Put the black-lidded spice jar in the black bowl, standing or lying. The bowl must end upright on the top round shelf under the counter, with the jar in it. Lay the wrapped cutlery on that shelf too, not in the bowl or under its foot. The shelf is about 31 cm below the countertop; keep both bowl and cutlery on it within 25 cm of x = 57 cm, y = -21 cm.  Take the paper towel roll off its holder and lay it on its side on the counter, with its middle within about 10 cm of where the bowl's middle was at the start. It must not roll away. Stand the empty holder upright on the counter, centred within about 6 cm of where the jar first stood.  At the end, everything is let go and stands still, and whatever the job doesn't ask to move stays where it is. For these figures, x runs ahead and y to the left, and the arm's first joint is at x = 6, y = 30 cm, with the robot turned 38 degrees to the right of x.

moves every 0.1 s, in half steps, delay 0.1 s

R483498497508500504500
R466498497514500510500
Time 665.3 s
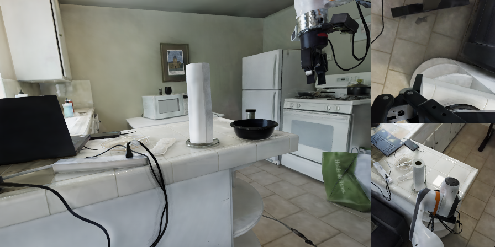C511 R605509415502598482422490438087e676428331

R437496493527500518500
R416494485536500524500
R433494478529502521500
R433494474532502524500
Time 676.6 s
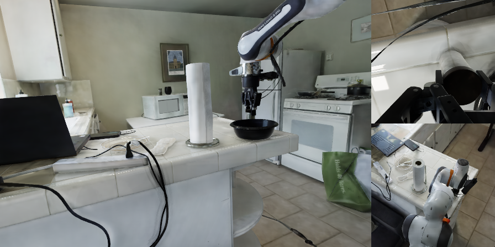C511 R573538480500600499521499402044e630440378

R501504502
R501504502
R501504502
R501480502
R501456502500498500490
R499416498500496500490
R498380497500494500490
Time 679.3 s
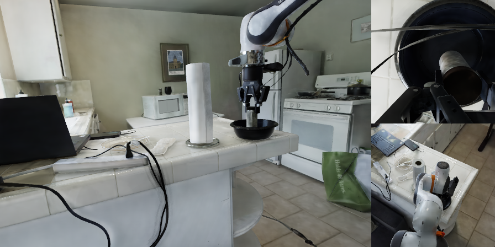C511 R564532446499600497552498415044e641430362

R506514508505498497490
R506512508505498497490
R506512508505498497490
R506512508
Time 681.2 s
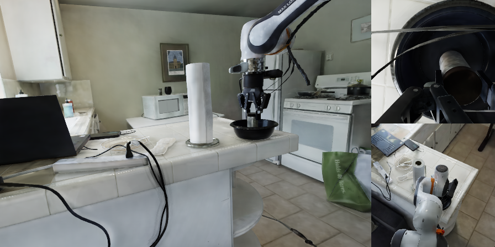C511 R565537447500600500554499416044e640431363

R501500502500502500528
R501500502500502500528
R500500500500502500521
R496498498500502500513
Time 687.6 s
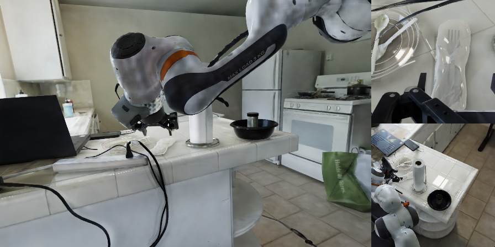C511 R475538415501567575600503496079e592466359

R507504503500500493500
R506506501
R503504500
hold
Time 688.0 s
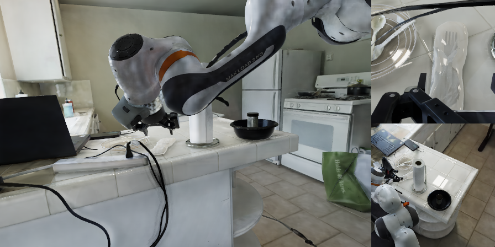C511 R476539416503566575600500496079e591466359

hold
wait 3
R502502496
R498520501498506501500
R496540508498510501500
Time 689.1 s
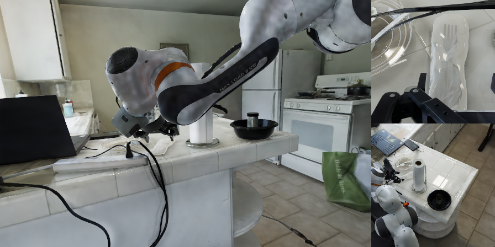C511 R476547418508567574600498491079e588473359

R487540506501508504500
R491530504501506504500
R494524502501506504500
R497518502501506504500
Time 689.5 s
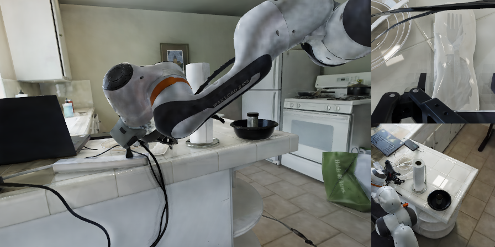C511 R475553419510567574599497489079e585479359

R498518501501504504500
R498518501501504504500
R498520501501504504500
R498522501501504504500
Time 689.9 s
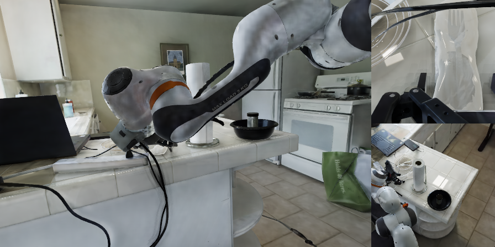C511 R475554419510567574599498489079e585480359

R500522500501504504500
R500522500
R501520502
R501520502
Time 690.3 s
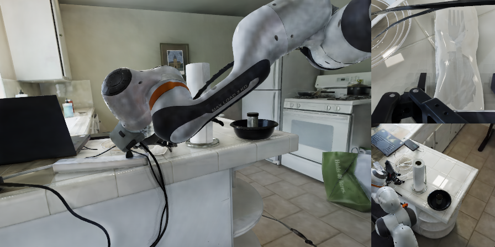C511 R474554419510566574599498488079e585481359

R501520502500502503460
R501520502500502503460
R501522502500502503460
R504524502498502501460
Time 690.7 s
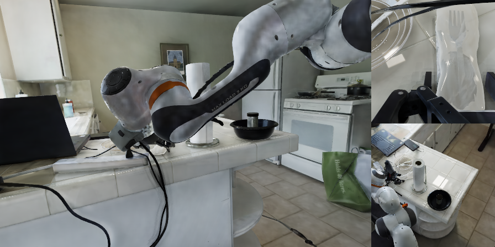C511 R474553418509566574599499488058e585481358

R504528502498502501460
R507524503498502501460
R507522503498502501460
R507522503498502501460
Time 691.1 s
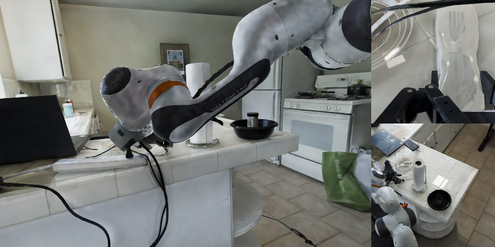C511 R474553418509566575599499488053e585480358

R507522503
R507522503
R507522503
R507522503
R507522503
R507524503
R507522503
R507522503
R507522503
R507522503
R507524503
R507524503
R504498499
R504474495
R505442489498500501490
R505410482500498500490
R515388462500490500490
R527380444500482497490
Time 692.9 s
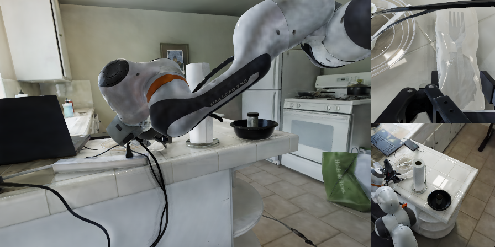C511 R473546417508566575599501489053e586476357

R547400428500474497490
R563422419499468496490
R572440418499462498490
R565460442500470497490
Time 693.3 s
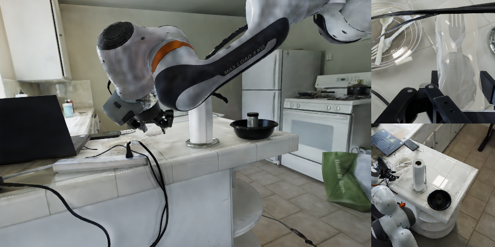C511 R475533406500566575600500500053e593463354

R571472445502462499490
R574482441501454502490
R566488451501458502490
R575494447503454500490
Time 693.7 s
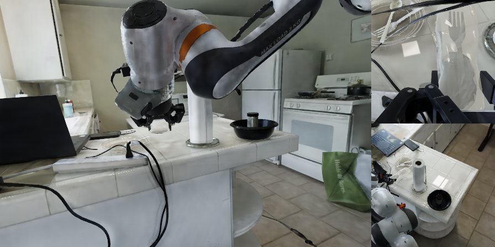C511 R481531398489567573599499516053e603450353

R579498442503450500490
R583504434500442500490
R592506429500438500490
R596504428502436499490
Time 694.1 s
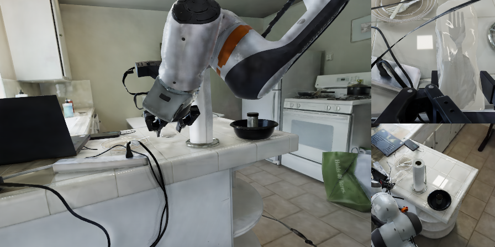C511 R487533389472568568592500538053e614441352

R599504426502436499490
R600506423502436499490
R599506421500436497490
R597508422500438497490
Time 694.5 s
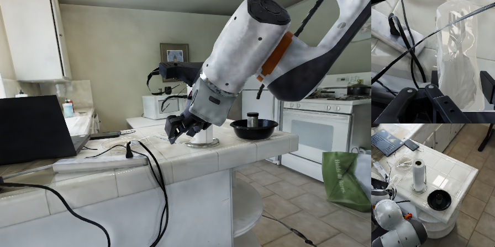C511 R496536380453568557577500564053e626433350

R596508425500438497490
R596510425500438497490
R596512425499440498490
R600518427497448500490
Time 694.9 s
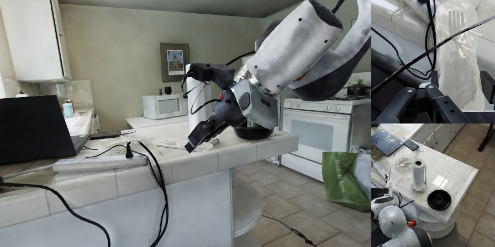C511 R505538369439568541554499584053e635430349

R604524429497454500490
R589518445497466500490
R591526456497478500490
R594532463497488500490
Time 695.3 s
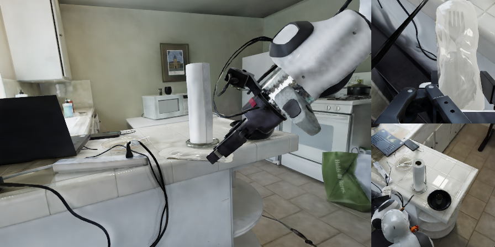C511 R515542362433568528538499592053e640428347

R604542464496492498490
R589532467498494497490
R590536476499504498490
R590538486501512502490
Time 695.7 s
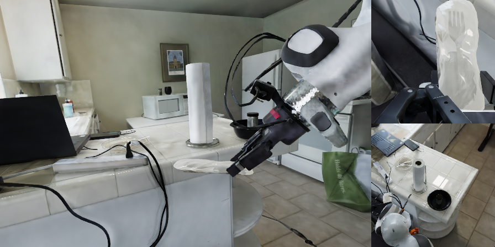C511 R525549359434570526537500593053e642428346

R597548493502518503490
R585538492504514502490
R587538498504520502490
R586540504503526505490
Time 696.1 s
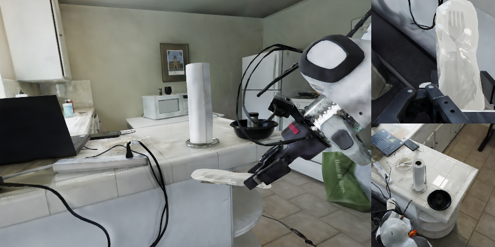C511 R534557359437570532545500589053e644427344

R588544507502532503490
R593550508502534503490
R596554508502536503490
R589552509502534503490
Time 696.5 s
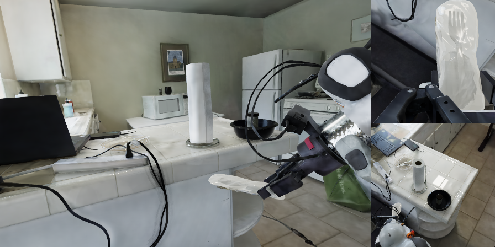C511 R545565361443569544560500580053e644427343

R586556508501534502490
R585562509501536502490
R582564509501534502490
R575574513503532500490
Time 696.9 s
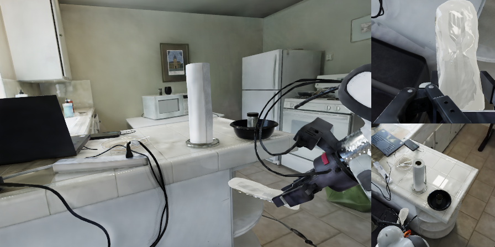C511 R555573364452569554575500567053e640428343

R570580519503528500490
R563584524502528503490
R550570516501520502490
R537572518501514502490
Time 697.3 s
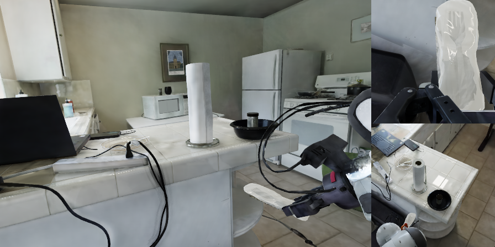C511 R564584369460567563584499554053e630431346

R525574522502510503490
R518582529502508506490
R512572524501506504490
R505578528501502504490
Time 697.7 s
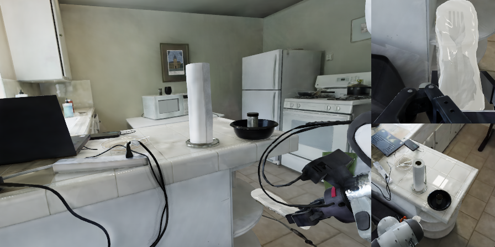C511 R568593374464565567588498548053e619437350

R497580534502498506490
R494586541503496508490
R496574529501498504490
R494574533501496504490
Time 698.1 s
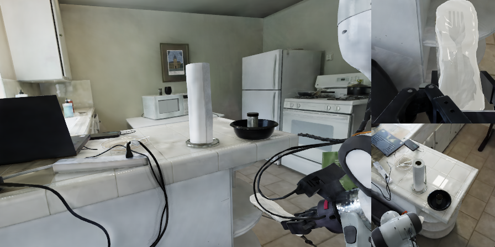C511 R568603381464561570588498547053e607446354

R486574539499494506490
R483576549500494507490
R488564538499496506490
R485560542498496504490
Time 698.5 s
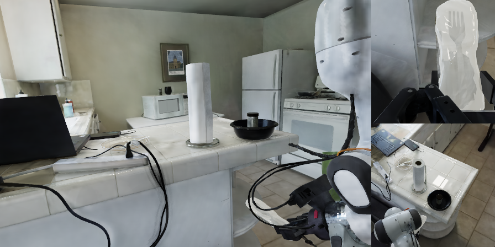C511 R566612390463559572588497548053e599455359

R479554547498494504490
R471552557497494507490
R478542545496496505490
R477536550496496505490
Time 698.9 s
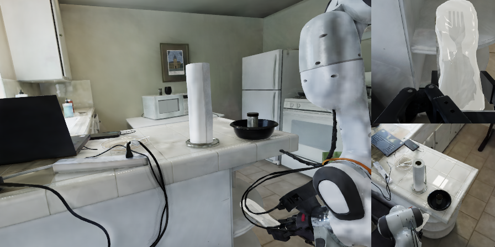C511 R563619399462557573588497548053e595463364

R472530554495496503490
R466526563493494505490
R472524547492496503490
R473522548491496501490
